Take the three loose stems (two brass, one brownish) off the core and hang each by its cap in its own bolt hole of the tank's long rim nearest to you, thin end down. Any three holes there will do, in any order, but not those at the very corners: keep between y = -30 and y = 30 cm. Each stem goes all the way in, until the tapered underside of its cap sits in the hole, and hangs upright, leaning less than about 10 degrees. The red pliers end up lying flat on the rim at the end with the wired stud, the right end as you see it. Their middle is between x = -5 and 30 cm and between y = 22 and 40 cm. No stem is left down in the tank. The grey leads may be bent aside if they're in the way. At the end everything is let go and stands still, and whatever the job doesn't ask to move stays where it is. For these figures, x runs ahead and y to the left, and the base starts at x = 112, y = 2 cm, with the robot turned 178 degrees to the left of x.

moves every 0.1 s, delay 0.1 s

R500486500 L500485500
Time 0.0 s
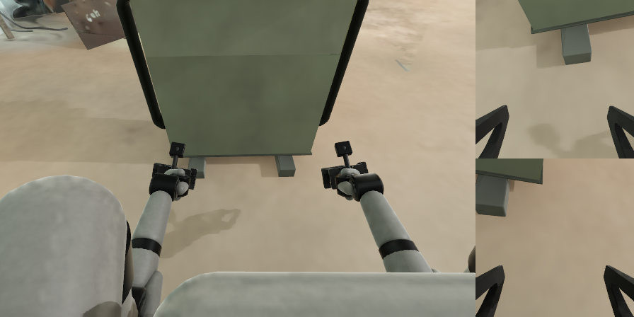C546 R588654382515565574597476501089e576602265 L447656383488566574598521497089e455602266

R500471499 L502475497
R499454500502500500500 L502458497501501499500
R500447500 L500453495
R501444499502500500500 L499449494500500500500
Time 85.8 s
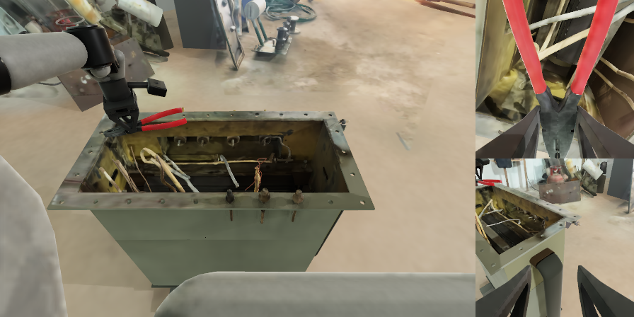C546 R624578327430517569570500571041e617513244 L432599372500600504535504406031e425525284

L530488503502510501490
L539487502502513501490
L527486505503509501490
L527486505503509501490e502499502
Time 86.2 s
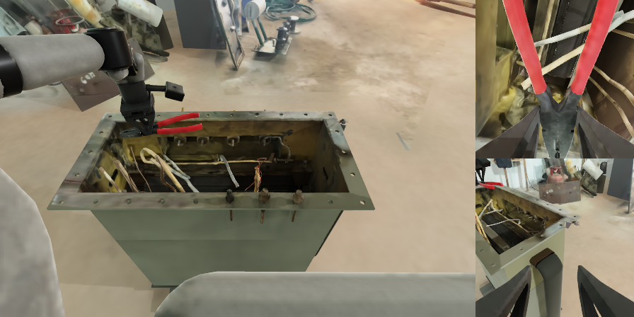C546 R624578327430517569570500571041e617513244 L443600371500600504523504403031e426524285

L531488504502511501490e503500504
L539490501501513500490
L525492501501508501490
L528491501501509501490
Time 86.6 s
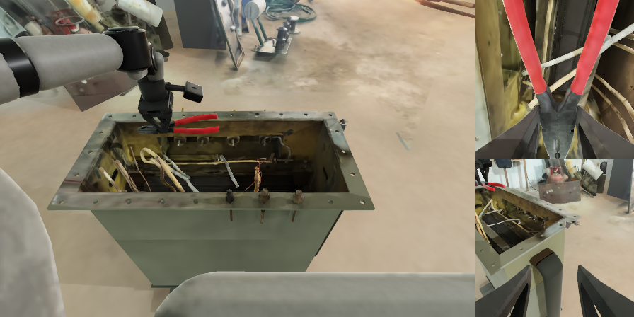C546 R624578327430517569570500571041e617513244 L453599371500600506512506401031e427525286

L532488502502511501490
L539488501501513501490
L529488502501510500490
L527488502502510501490
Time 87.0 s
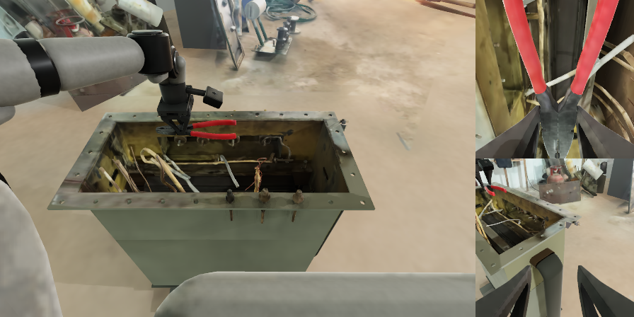C546 R624578327430517569570500571041e617513244 L467600370500600506497506400031e430526289

L530489501502512502490
L536489500501514501490
L541489498501516500490
L538488498502516501490
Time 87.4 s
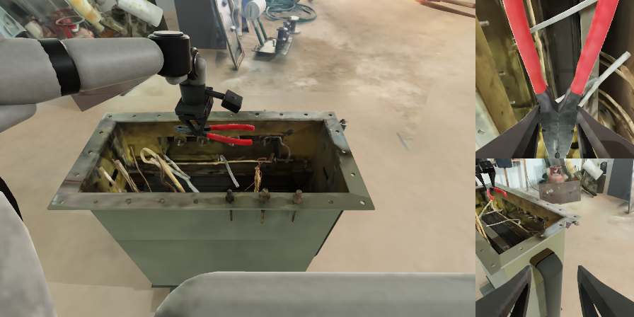C546 R624578327430517569570500571041e617513244 L478600369501600506482506402031e433526292

L532489498501513502490
L533489499501514502490
L536489499502515502490
L531489499501513501490
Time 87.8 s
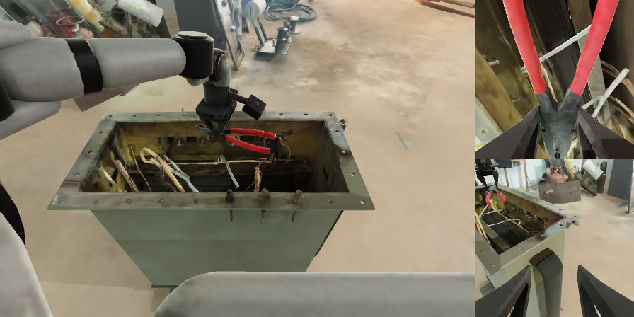C546 R624578327430517569570500571041e617513244 L491599367501600506463506407031e437527295

L531490499501513501490
L533490499502515502490
L530490500502513502490
L531490499501513502490
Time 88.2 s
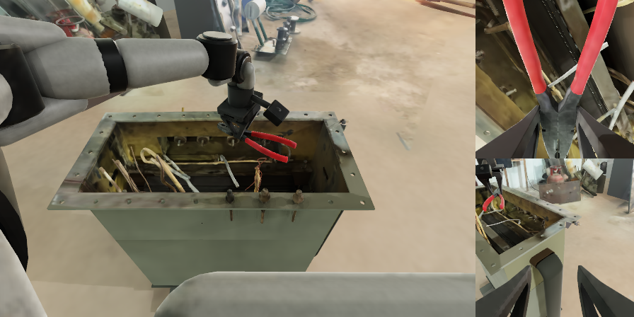C546 R624578327430517569570500571041e617513244 L504599365502600506446506416031e442528298

L532491500501514502490
L530491499501513502490
L532490499502513501490
L533490500502514502490
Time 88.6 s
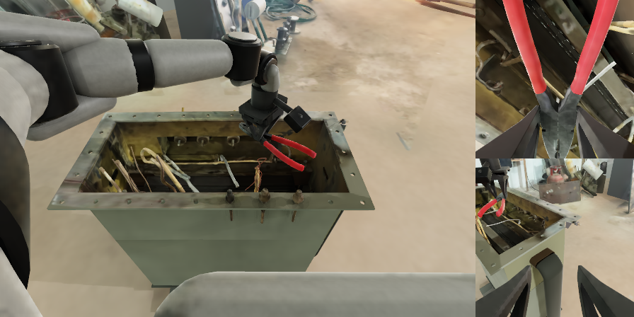C546 R624578327430517569570500571041e617513244 L517599363502600505432505427031e448530302

L530490500502513502490
L532490498501513501490
L533491497501514501490e525493507
L530492497501513501490e523491505
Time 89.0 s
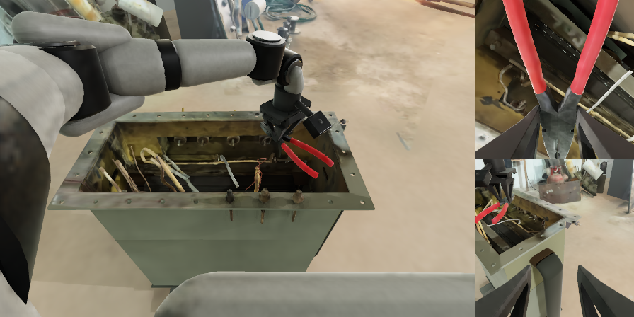C546 R624578327430517569570500571041e617513244 L529599362501600505419504441031e456531305

L531492494502513502490
L534492492502514501490
L531494491502513501490
L530496489501513502490
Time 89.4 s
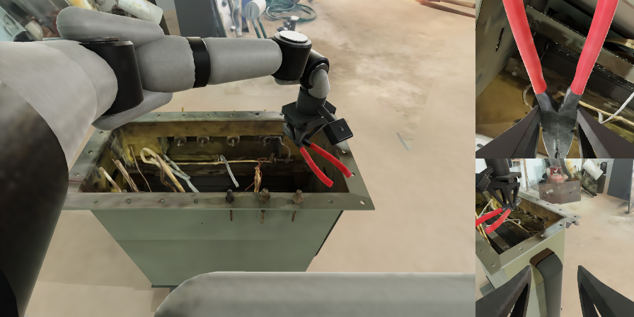C546 R624578327430517569570500571041e617513244 L539599359501600505411503455031e463530307

L530498488501514502490
L529498488501513502490
L530499486501513501490e526494501
L530501487501514502490e528494500
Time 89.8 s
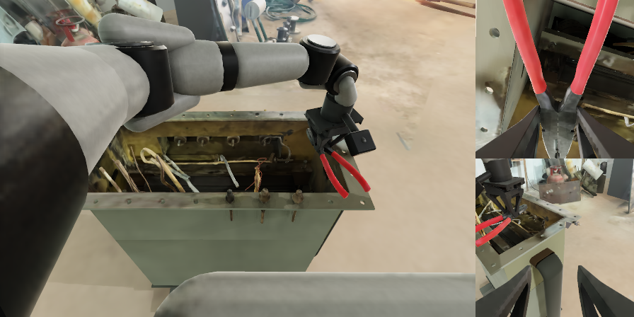C546 R624578327430517569570500571041e617513244 L553601352502600505403503474031e472532309

L528499489502513502490
L528499489502511501490
L522503491501509501490
L517505493501507501490
